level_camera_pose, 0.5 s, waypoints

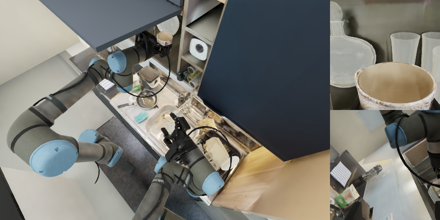R 8 635 284, -52 12 84, 42 -82 38, 88. L 0 543 677, 64 26 73, 75 0 -66, 75. Camera 1300, 0 88 47, 100 0 0
R502659321448512584542418538088 L500636419564526573575500434075

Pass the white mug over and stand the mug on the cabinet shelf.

R502659321447512584543418538088 L500641419564526573575500434034
